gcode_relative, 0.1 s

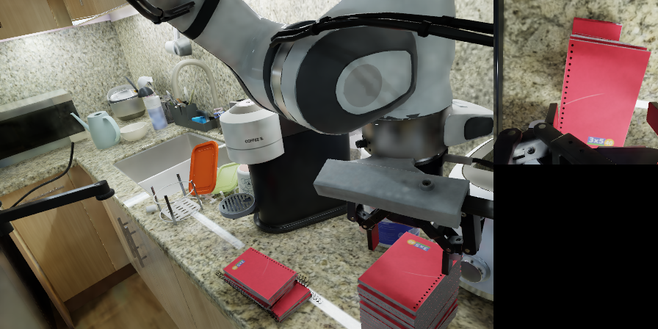R 627 -159 158, 2 -2 -100, -16 99 -2, 88. Camera 302 -333 498, 48 76 -43, 77 -60 -20

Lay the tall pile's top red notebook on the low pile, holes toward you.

G91 G1 X0.6 Y-1.6 Z-0.5 A-0.1 B0.0 C-1.5 S88.4
